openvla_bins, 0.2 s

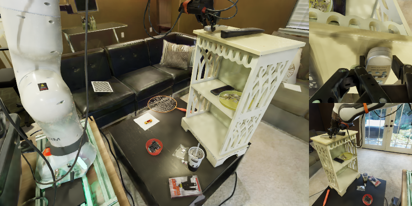R 282 -384 773, 44 51 74, -56 -48 67, 42. Camera 912, -2 -81 -59

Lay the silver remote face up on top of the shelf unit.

129 129 128 128 129 128 6
